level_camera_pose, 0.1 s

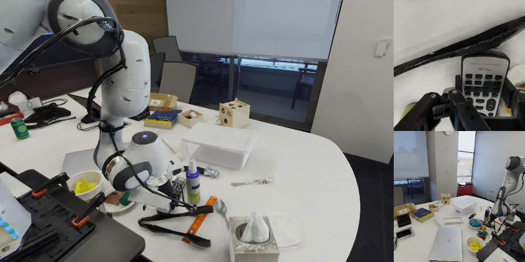R -130 639 618, 7 98 19, -95 1 31, 49. Camera 655, -1 47 88, 100 3 0
R467660404507598519405501531049

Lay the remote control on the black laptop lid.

R468658405508598518408500540008
